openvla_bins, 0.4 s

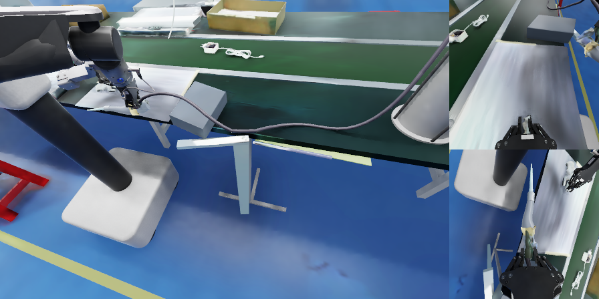R -281 -156 628, -11 19 97, -5 -98 19, 20. L -474 -295 874, 71 47 52, -11 81 -58, 14. Camera 506, -10 -59 -80

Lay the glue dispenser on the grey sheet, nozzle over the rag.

130 108 143 145 129 128 0 127 126 125 128 128 128 143
